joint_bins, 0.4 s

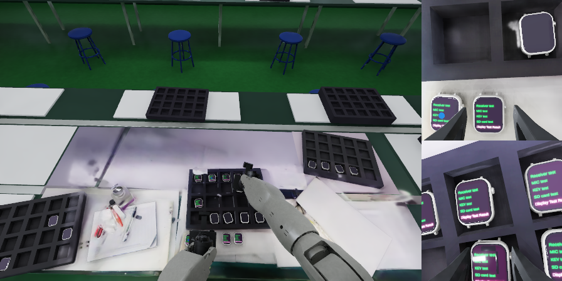R joints -22 -6 30 46 -56 -33 -27, 629 -97 17, 36 7 -93, -21 -97 -15, 40. L joints -10 16 -34 -89 43 37 -41, 387 89 45, 42 4 -91, -4 -100 -6, 45. Torso joints -36. Base. Camera 157 62 976, 62 -1 -78, -1 -100 1

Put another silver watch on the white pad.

129 127 128 131 128 127 127 112 127 128 128 128 129 129 128 127 128 128 128 128
